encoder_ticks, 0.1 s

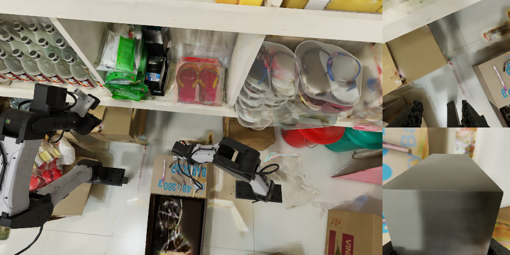R joints 69 124 62 -23 14 -22, 164 -60 248, 26 -4 -96, 96 1 26, 47. L joints -6 55 76 -84 8 16, 181 327 599, 41 -19 -89, -42 -91 0, 35. Camera -47 -48 1233, 35 2 -94, 10 -100 1
2838,3464,2749,1784,2212,1799,47,1976,2677,2907,1090,2144,2230,35

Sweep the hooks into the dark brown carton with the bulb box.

2839,3459,2752,1786,2204,1795,1,1976,2677,2907,1090,2144,2230,36
